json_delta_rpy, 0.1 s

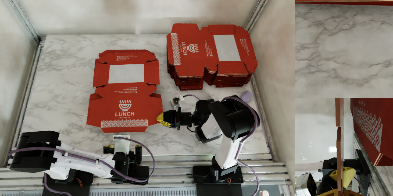R 210 -64 107, 2 100 -7, -1 -7 -100, 1. L 99 82 74, 69 0 -72, 0 -100 0, 93. Camera -136 0 967, 46 -1 -89, 0 -100 2

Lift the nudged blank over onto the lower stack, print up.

{"right": {"grip": 0.00}}
